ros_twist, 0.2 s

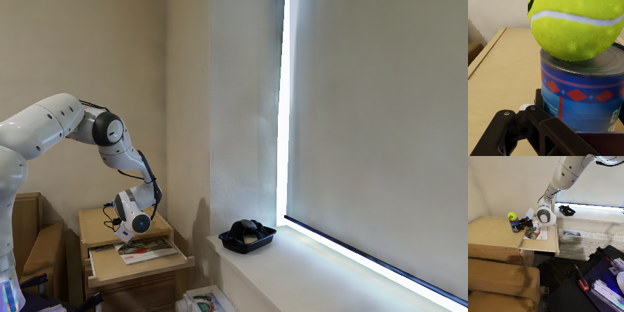R 717 278 56, 58 79 -22, 81 -59 1, 74. Camera -381 -818 529, 89 44 -12, 44 -90 1

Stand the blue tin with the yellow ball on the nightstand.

twist: {linear: {x: 0.006, y: 0.005, z: 0.005}, angular: {x: 0.00, y: -0.02, z: 0.00}}
gripper: {position: 0.039}
